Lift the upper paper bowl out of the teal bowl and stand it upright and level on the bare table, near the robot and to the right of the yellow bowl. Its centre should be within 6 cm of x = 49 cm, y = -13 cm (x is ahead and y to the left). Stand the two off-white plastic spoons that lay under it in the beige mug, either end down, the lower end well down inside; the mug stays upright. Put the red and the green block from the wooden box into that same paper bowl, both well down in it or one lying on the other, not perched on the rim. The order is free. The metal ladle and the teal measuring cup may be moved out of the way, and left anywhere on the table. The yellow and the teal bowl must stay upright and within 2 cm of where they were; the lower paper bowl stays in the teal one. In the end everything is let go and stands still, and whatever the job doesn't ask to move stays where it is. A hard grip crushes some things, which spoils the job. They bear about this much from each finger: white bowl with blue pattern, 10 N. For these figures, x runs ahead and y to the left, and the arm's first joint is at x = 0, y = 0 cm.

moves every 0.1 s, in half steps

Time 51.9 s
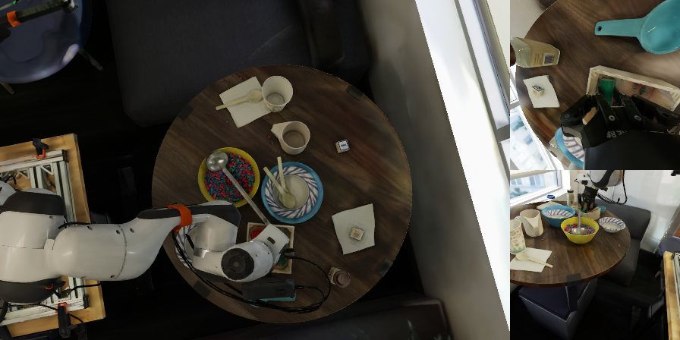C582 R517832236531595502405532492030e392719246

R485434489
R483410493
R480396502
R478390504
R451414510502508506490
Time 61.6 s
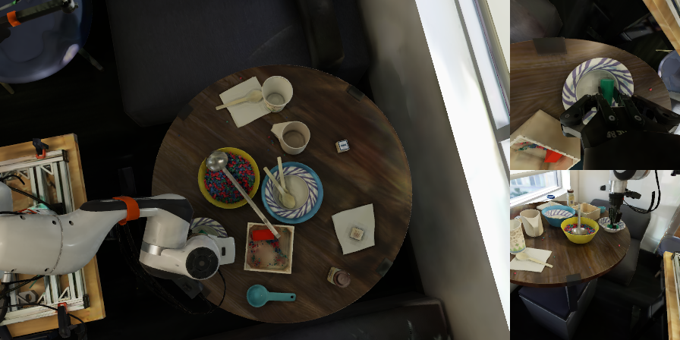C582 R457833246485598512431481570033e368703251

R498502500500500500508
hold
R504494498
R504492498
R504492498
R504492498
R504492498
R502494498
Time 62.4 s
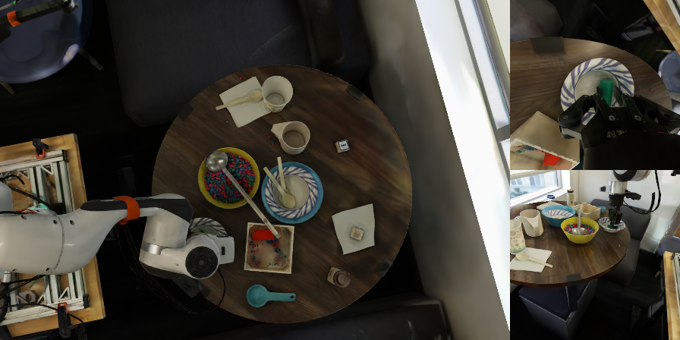C582 R457834247485598512431481570037e368703251

R502464498
R500436500
R524428498504512500500
R548434494506524498500
R558452493508528497500
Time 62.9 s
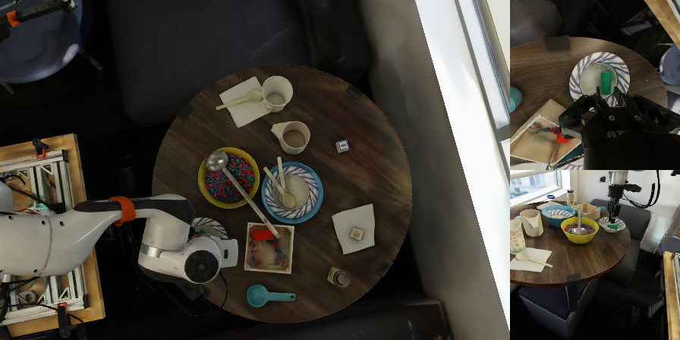C582 R463824247490598515435482574037e365702251

R565466491508536497500
R568476493510542499500
R574480492512548497513
R576480492512550497512
R579480490512550495510
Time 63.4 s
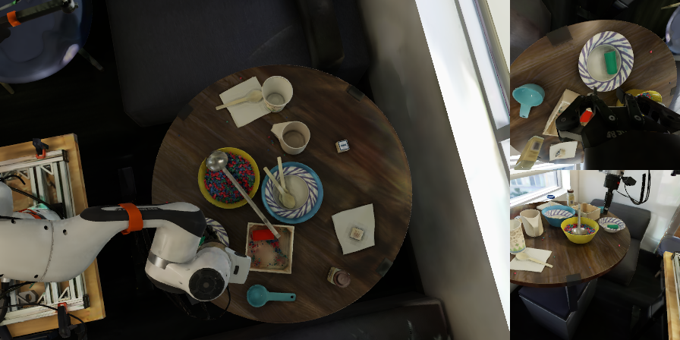C582 R475817246501597523456479588049e368703250

R583480489512552495500
R585484489511552493500
R581488489511548493500
R561496491508536497500
R554504492506528500500
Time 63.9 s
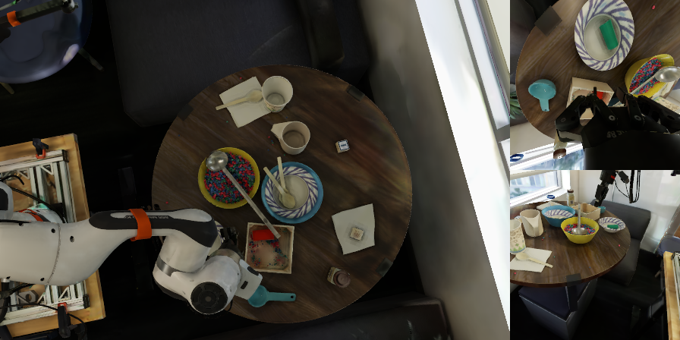C582 R488812245513595528481475595050e371704249

R550508492506522500500
R548512492504520500500
R541514491504516500500
R535514491502514500500
R532512493502512502500
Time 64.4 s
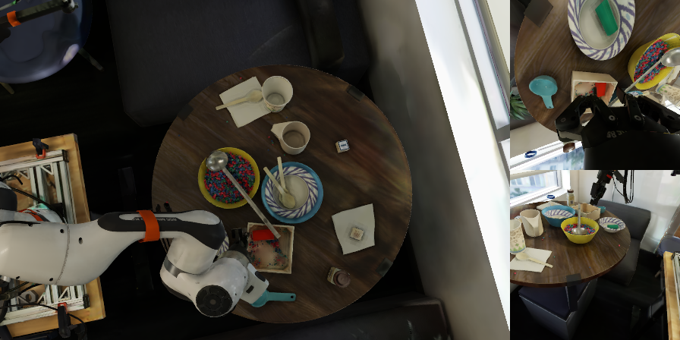C582 R495811244518594529490472596050e374706249

R530512494502512502500
R530512494502510502500
R530512494502510500500
R524512494502508502500
R516514495502506502500
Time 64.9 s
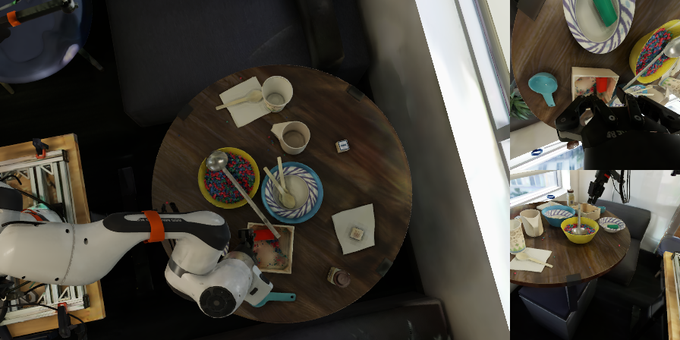C582 R499811244521593529495471596050e376707249

R512514495
R508514495
R508512495
R506512496
R506512496
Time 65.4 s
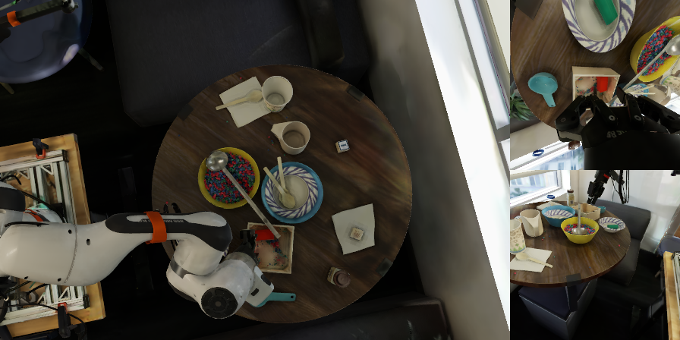C582 R499812243521593529496471596050e377708249

R504510498
R502504500
hold
R500498502
R498496502
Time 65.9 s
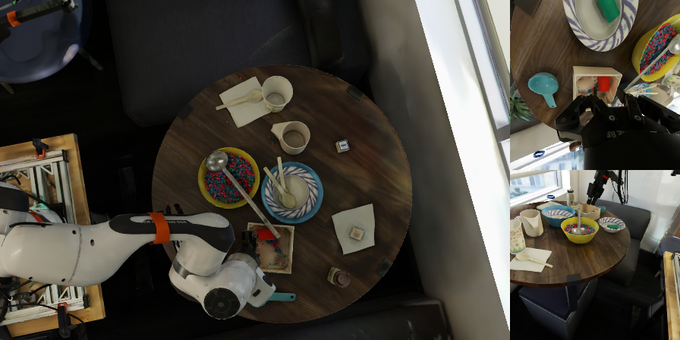C582 R500813243520593529497471596050e378708249

R496498504
R496498502
R496498502
R496498502
R496498502
R496498500
R496498500
R496498500
R496498500
R496498500
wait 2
R503524508500492506493
R507550515503484512493
R511550511501484512494
R521560508501488508500
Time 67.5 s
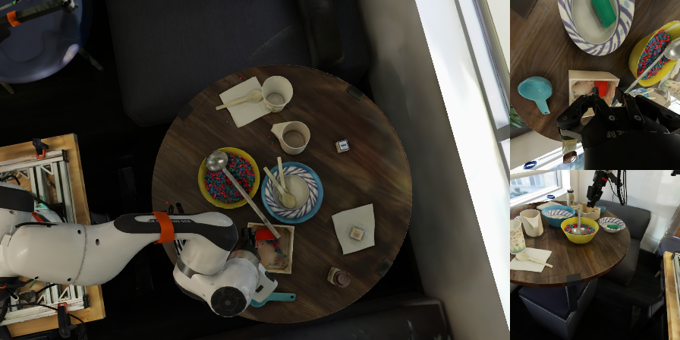C582 R499816246514594532495468595042e381710249

R525562506498492502500
R523560506498492500500
R523554506498494498500
R524546504498496496500
R524538502498496496500
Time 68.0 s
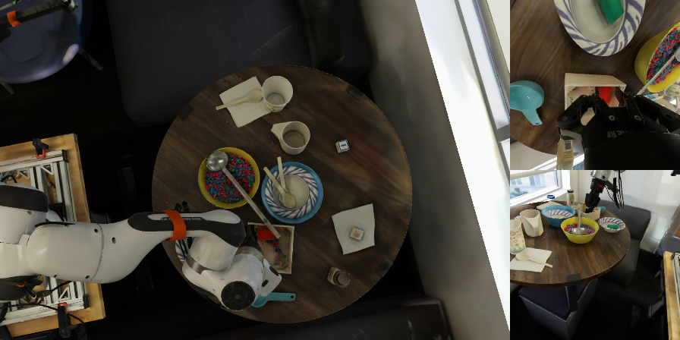C582 R499825248511594532494468595042e386713248

R522530500498498494500
R522526500498498494500
R522526502498498494500
R520528504500498494500
R520532504
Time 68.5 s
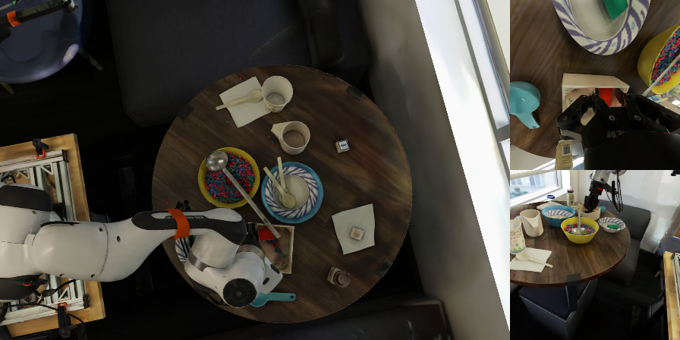C582 R500828249511594532494468595042e387715249

R520528502
R518524501
R518518499498496494500
R518514499498496494500
R518512499498498494500
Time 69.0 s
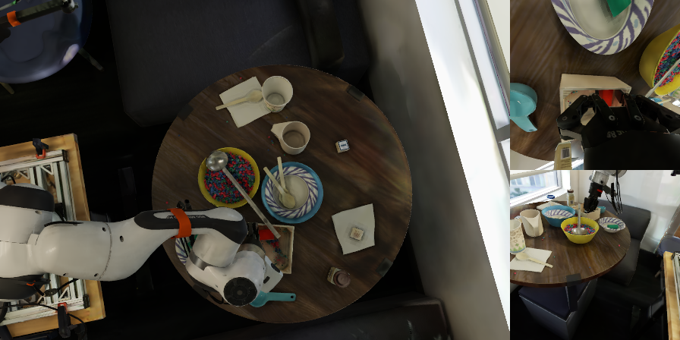C582 R500829249511594532493468595042e388715249

R518512499
R514512499
R510510501
R508506501
R504502502
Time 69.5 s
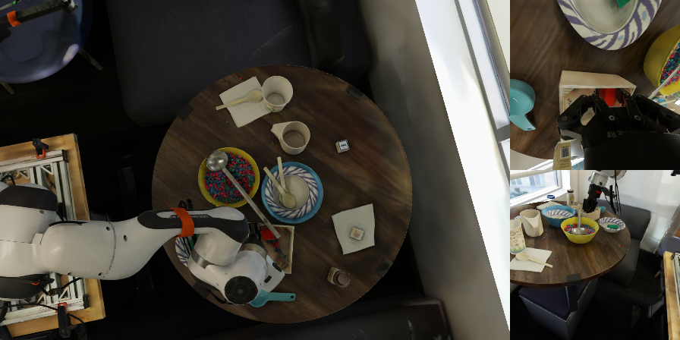C582 R502831249513594532492469595042e389716249

hold
hold
R498498498
R498498498
R498498498
R496498498
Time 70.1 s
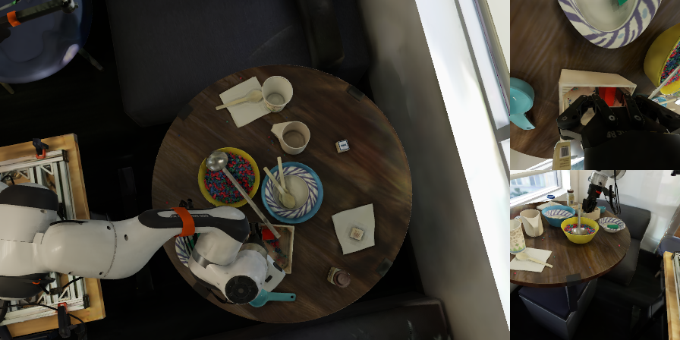C582 R503831249513594531492469595042e389717249

R496498498
hold
hold
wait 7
R496498500500500502477
R496498500500500502477
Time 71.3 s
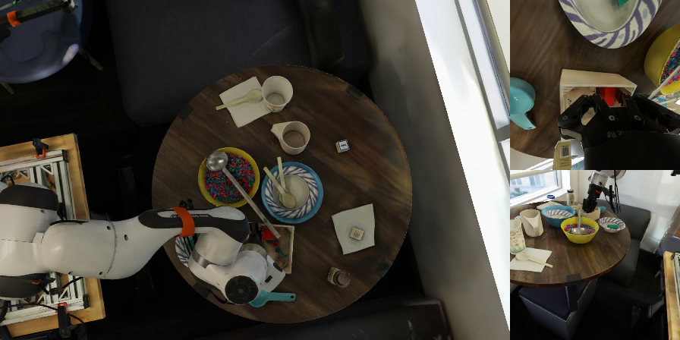C582 R503831249513594531492469595037e389716249

R496498500500500502479
R498500500500500502485
R498502500500500502486
R498502500500500500486
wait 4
R496488498
R492472495
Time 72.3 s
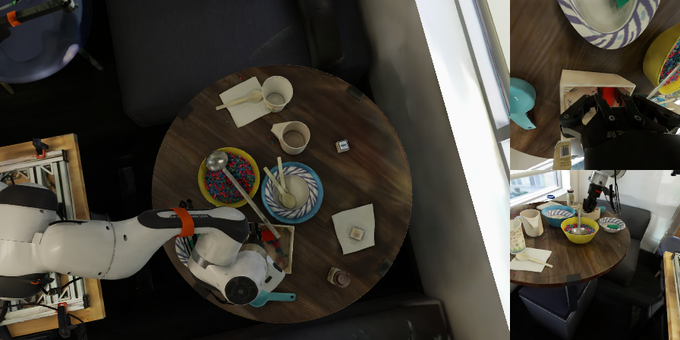C582 R502830249513594532492469595033e389716249

R490450473
R488430451
R497406442
R507388441
R487388459500482500490
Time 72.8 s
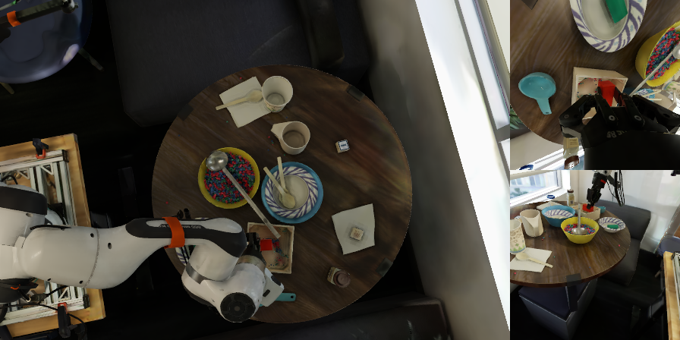C582 R501817242512594533492468594033e384712248

R462394475498466500490
R435428485498456500490
R419458488498452498490
R427484490498460498490
R421508490498460498490
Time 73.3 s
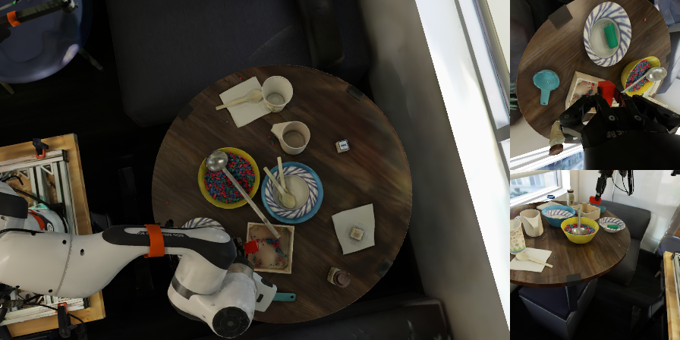C582 R490806241504593536470467589033e377708247

R415524491498458498490
R427524492498464498490
R423528492500462496490
R423526492500460496490
R429524492500464496490
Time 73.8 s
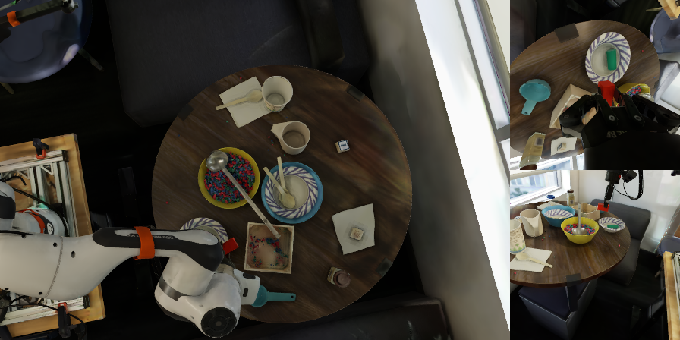C582 R476812240495593537450466580033e372705247

R437522491498470496490
R445518492498476496490
R455516492498480496490
R465514491496482496490
R473510490496486494490
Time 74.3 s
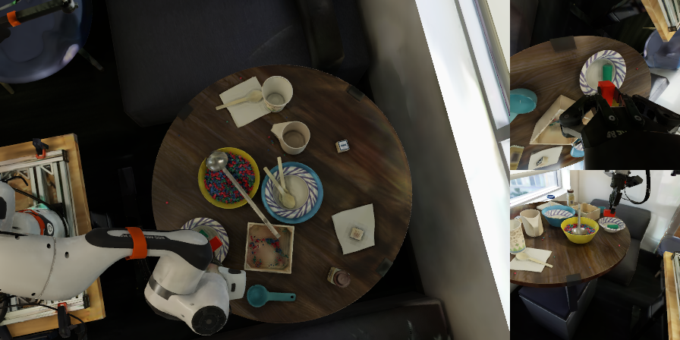C582 R466816241490592537440465572033e369703247

R481508489496488494490
R487506489495490492490
R489506487495490492490
R491506487495492492490
R491506487496492494490
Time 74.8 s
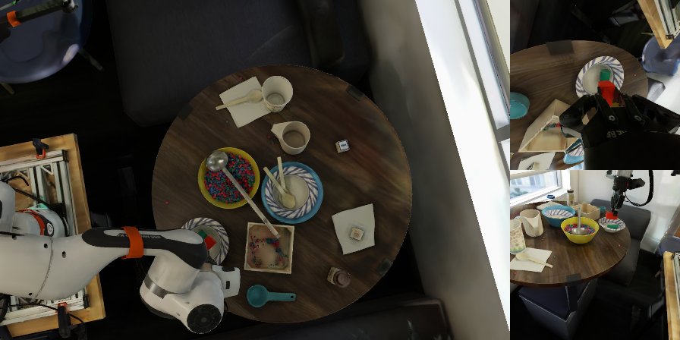C582 R462818241488592537437464569032e367703247

R497502486496494494490
R501500486494494494490
R505498486494496494490
R507496487493496493490
R509496487495498492490
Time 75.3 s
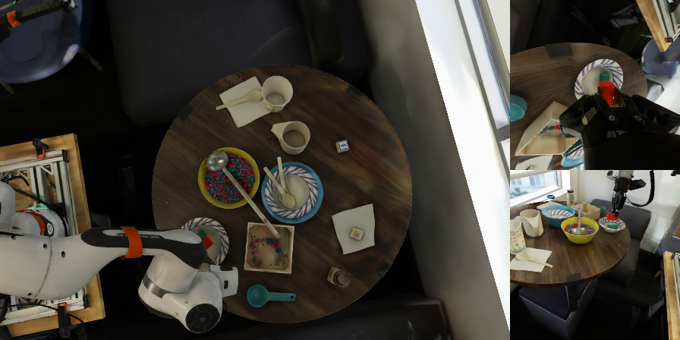C582 R461819241488592536435465568032e367703247

R509496487495498492490
R507496491496498494490
R504498494
hold
hold
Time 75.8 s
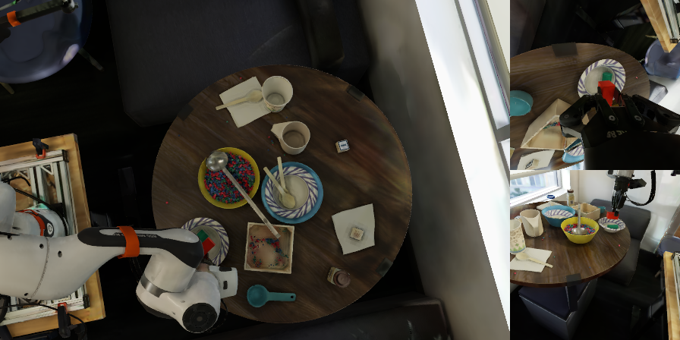C582 R462818239490593534434468568032e366702247

hold
hold
hold
R502518500
R502532498496500500490
R500542498
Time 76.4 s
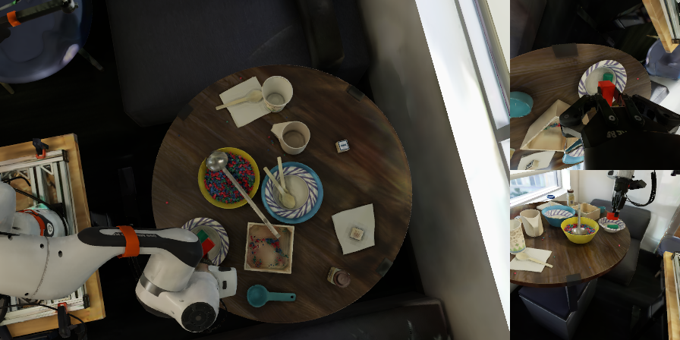C582 R461820239490594533434469568032e366702247

R502546500494498502490
R504542500
R506534500
R508530499
R508526499
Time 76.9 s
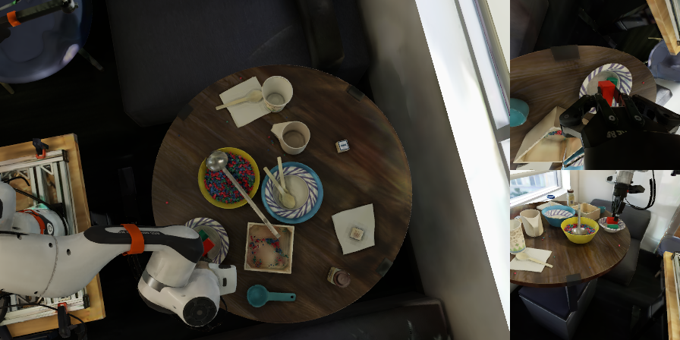C582 R461826239490594531433470568032e368703247

R506526500
R506528500
R506524502
R506520502
R508514503
